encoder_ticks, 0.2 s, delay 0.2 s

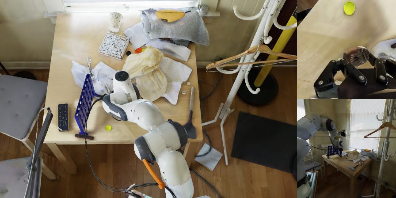R joints 45 45 3 -89 0 135 67, 475 526 52, -3 5 -100, 33 94 4, 65. Camera -254 72 1835, 42 17 -89, 38 -93 0
2558,2557,2077,1030,2054,3589,2805,65

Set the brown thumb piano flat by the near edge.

2502,2471,2142,875,2020,3638,2559,25
